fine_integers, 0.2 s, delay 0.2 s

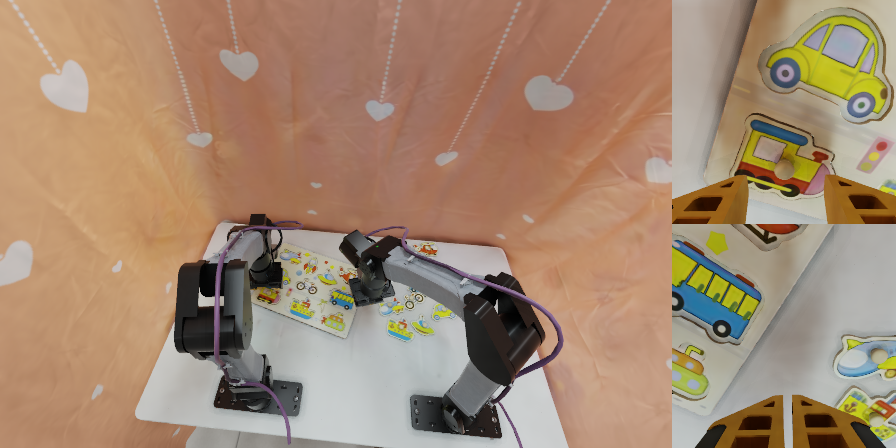R 237 -15 74, 7 1 -100, 32 -95 2, 0. L 265 266 43, 3 0 -100, 14 -99 1, 35. Camera -109 62 811, 63 3 -78, 9 -100 3
23717,-1494,7410,30935,5025,1111,0,26469,26572,4334,31283,2136,523,3466

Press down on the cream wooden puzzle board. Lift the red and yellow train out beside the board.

22675,1138,5109,30961,5032,391,0,25849,26454,4199,31298,2135,108,3380
